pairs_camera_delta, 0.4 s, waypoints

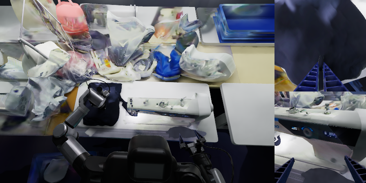R 340 280 1032, -23 -73 65, 97 -23 9, 103. L -292 120 1205, -7 28 96, 79 60 -11, 10. Camera 1283, -2 -41 -91

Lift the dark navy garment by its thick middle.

L: position x=-1 y=-7 z=+0 rotation rx=+0.4 ry=+0.0 rz=+0.2 grip=-10
